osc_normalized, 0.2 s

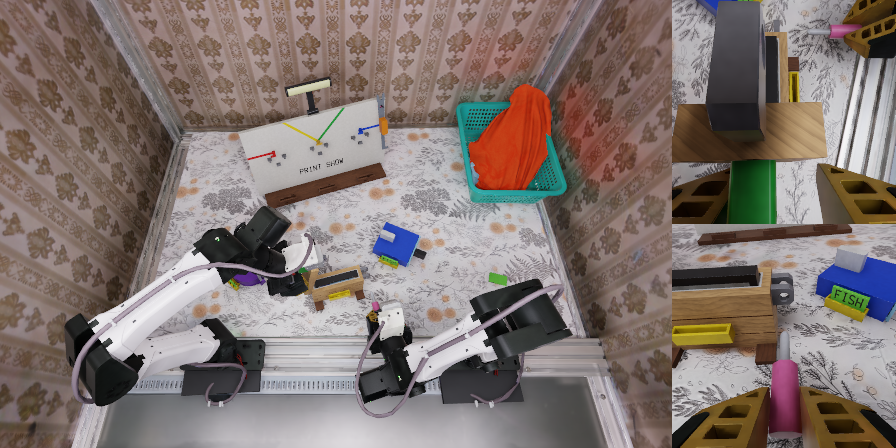R 87 -75 64, 87 24 -43, 25 -97 -4, 15. L 141 101 172, 8 -51 -85, -97 -25 6, 35. Camera -165 4 949, 49 2 -87, 0 -100 -3

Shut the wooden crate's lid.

[0.001, 0.000, 0.002, 0.000, 0.000, 0.000, 1.00, 0.038, -0.123, -0.035, -0.055, -0.020, -0.001, 0.24]
